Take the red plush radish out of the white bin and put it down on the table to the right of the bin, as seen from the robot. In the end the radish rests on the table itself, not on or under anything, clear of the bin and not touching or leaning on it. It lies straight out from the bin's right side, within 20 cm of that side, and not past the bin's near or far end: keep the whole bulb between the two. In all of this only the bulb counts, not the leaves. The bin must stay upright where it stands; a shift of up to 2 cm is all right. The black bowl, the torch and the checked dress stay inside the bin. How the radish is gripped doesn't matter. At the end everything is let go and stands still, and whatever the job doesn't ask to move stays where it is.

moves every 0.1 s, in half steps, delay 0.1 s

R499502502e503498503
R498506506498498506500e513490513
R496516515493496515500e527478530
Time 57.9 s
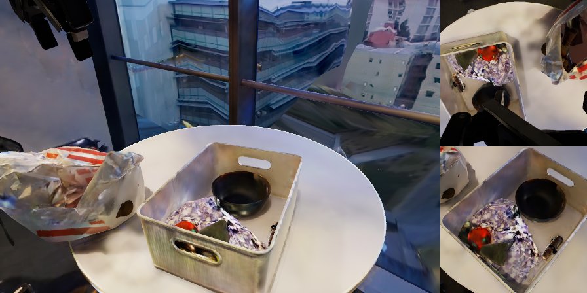C528 R446517356504597524418489557084e407450226

R495526525490492525500e548466552
R494536536485490534500e568454578
R496548546482488542500e583446607
R500560554476486548500e593444633
R508576560472488550500e597448659
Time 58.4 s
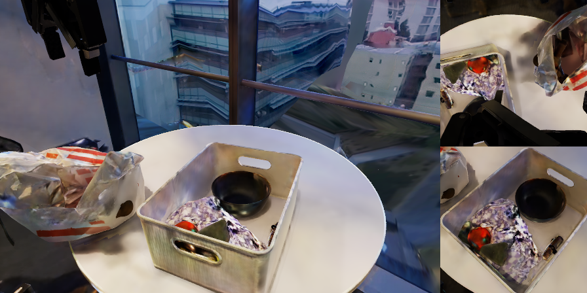C528 R446523359489598518419481555084e414445235

R517592565470488550500e597458685
R528608567468492546500e590474707
R539624566467494543500e578492721
R552638560467496538500e564514732
R562646553468496530500e547536737
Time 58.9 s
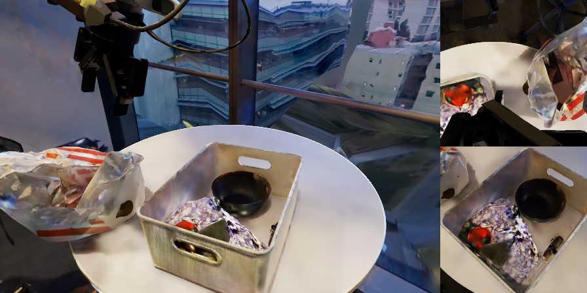C528 R450542367462592501424468557084e429440263

R574652545467496522500e531558734
R585650535467496515500e513578728
R594644530471496504500e491594717
R598634525474494497500e474608700
R599618521476490491500e462616680
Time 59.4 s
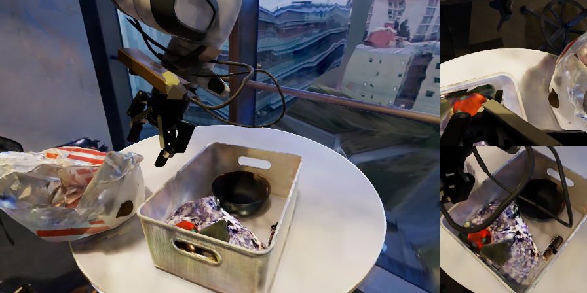C528 R463570371451586484428471564084e434448300

R599602518479486485500e452622660
R594582517481484482500e447622638
R584566520484482482500e447618616
R574548519487482481500e449608595
R562534519490482484500e455596574
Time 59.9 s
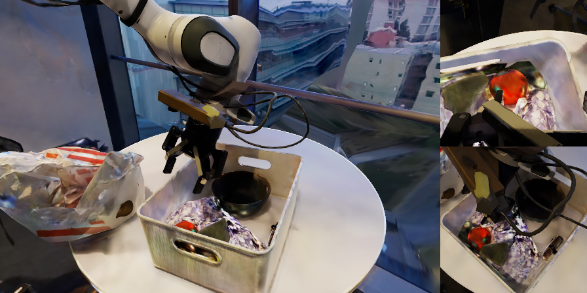C528 R479588372461587471423486562084e428466324

R549522516492484488500e463578555
R533512514494488492500e473558537
R520504511497492495500e484536523
R509498508
R503494505
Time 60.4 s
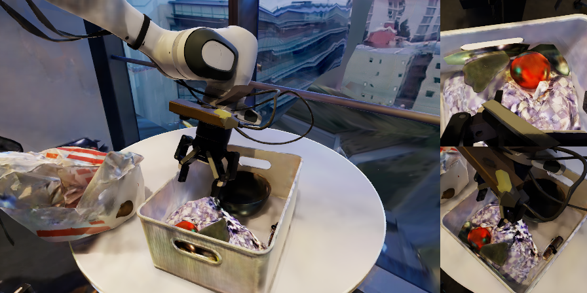C528 R486593374470588464418495556084e422477333

R499490504
R499490504
R500494503
R499498502
hold
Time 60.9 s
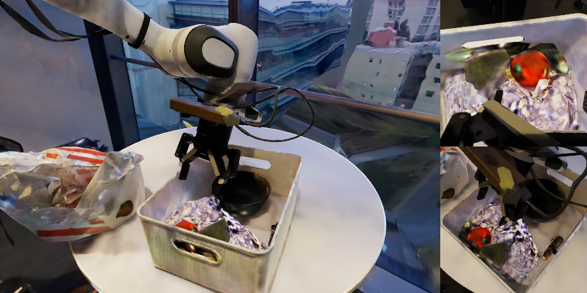C528 R487591375470589464417494556084e422478333

hold
hold
hold
hold
hold
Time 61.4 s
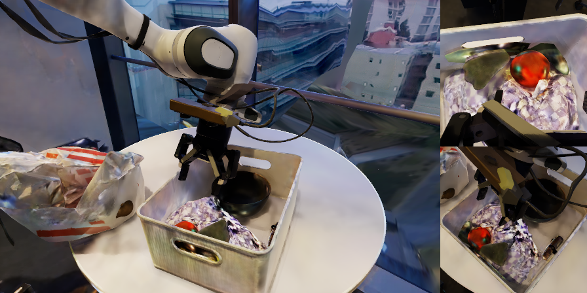C528 R486592375470588464417495555084e421479334

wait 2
R492524488
R481552476
R477562471
R475580464
R475590461
R475590461
R475590461
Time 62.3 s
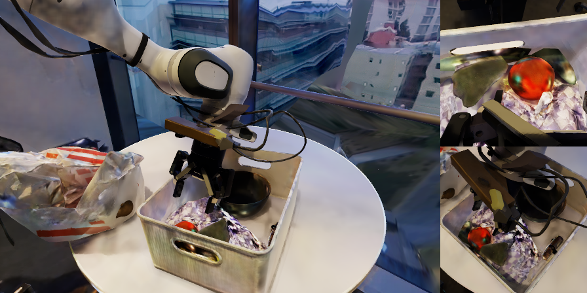C528 R482602370469588463417494556084e419482335

R473588463
R478572470
R483556476
R490538484
R493526489
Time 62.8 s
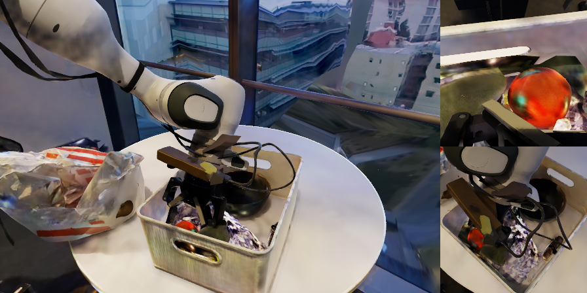C528 R478615364469587463417494556084e417486337

R495516493
R495514496
R497512497
R497512497
R495512496504500498460
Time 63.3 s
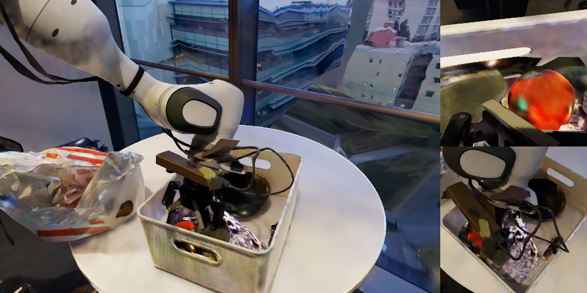C528 R478617364469588463417494556084e416487338

R497510497504500498460
R495508496503500500460
R497502497503500500460
R497498500502500501460
R496498499502500501460
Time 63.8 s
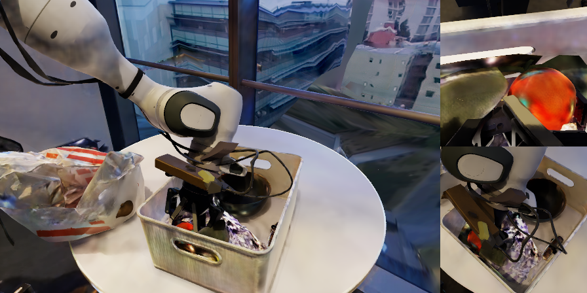C528 R478618363470588464417495556055e416487338

R496498499500500500460
R496498499500500500460
hold
hold
hold
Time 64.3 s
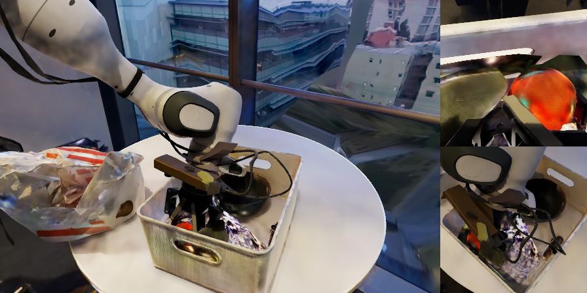C528 R477618363470589465417494556055e416486337

hold
R507472503
R514444509
R526410516
R533380519
R539364524
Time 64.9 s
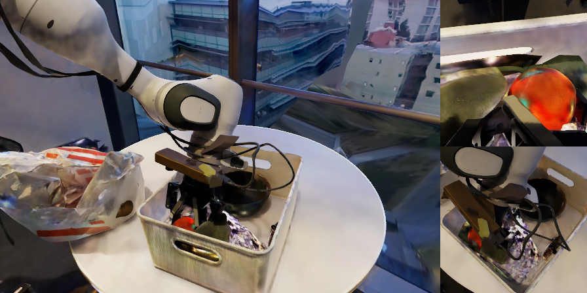C528 R479613365471589465416494554055e417483336

R544358528
R548364529496504502490
R553370530494504501490
R540408520492504501490
R527442511492504501490
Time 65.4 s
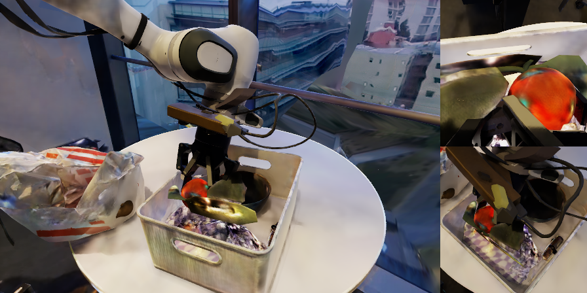C528 R487591370470590467416492554055e420475331

R513472503490504500490
R507486498490502500490
R505490497490502500490
R507490498491502498490
R508492499491502498490
